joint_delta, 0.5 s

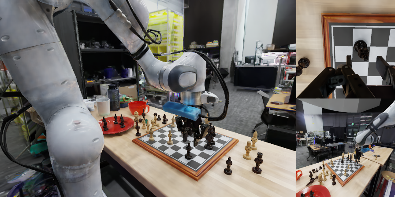R joints -10 -15 -1 -152 0 138 -11, 402 -78 94, 0 0 -100, 0 100 0, 41. Camera -100 -405 431, 64 73 -26, 75 -66 -3

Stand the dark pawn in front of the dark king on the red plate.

R503544499477511568494500
